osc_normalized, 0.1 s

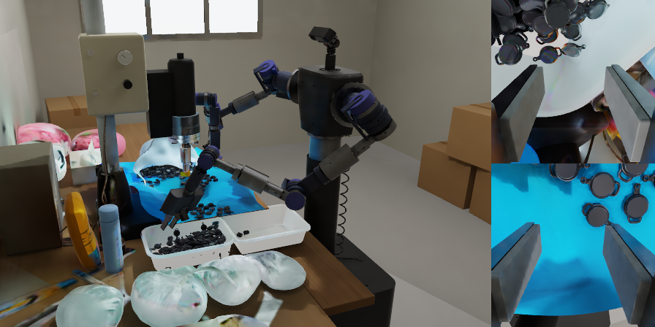R 386 -277 191, 4 8 -100, -22 -97 -9, 36. L 702 176 136, 44 -25 -86, 81 53 25, 36. Camera 935 1678 930, -32 -88 -34, -94 34 0

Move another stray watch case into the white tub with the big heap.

[-0.016, -0.097, 0.031, -0.033, 0.003, 0.069, 0.23, 0.000, 0.000, 0.000, 0.000, 0.000, 0.000, 0.24]
